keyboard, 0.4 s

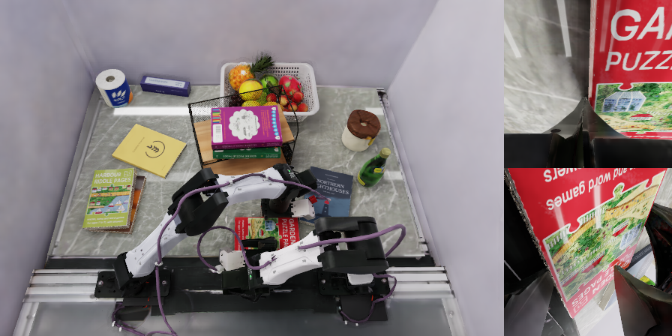R 77 951 285, 0 74 68, -2 -68 73, 65. L 70 960 396, -1 100 0, 2 0 -100, 0. Camera 973, 2 86 51, 100 -3 0

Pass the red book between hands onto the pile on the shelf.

R> a2 r11 s6 i12 j1 x1 L> d1 s7
